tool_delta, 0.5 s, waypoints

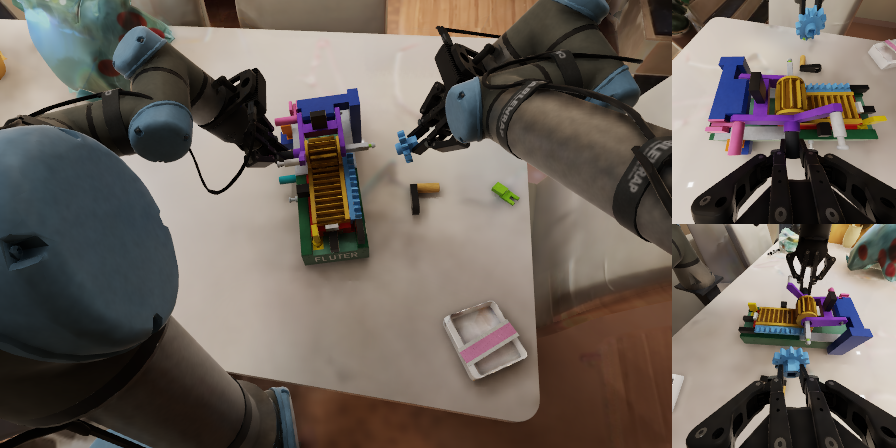R 98 607 480, -63 77 -8, -17 -4 98, 26. L -161 645 495, 50 87 4, 10 -1 -99, 22. Camera 758, -7 88 46, 100 8 0

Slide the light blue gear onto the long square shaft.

R486540544499530510474 L500500500500500500478
